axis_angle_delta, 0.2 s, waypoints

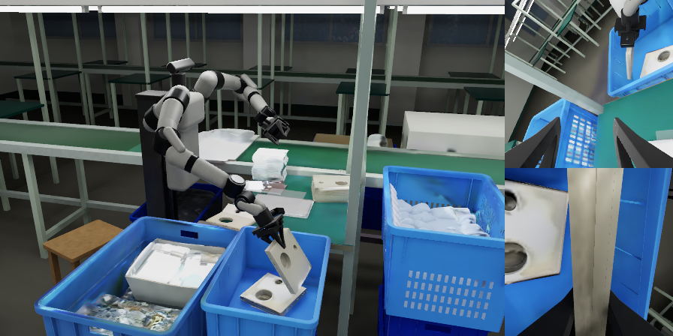R 558 -420 68, 57 -6 -82, 82 -8 57, 16. L 427 11 304, 48 -85 -22, -63 -17 -75, 45. Camera 898 -1663 812, -31 89 -34, 94 33 0

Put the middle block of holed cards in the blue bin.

right position: 0.4 0.2 -1.7; rotation: 0.10 -0.53 0.84 0.6; gripper: 0.0
left position: -0.1 0.0 -0.2; rotation: -0.88 0.34 -0.34 0.3; gripper: 4.5
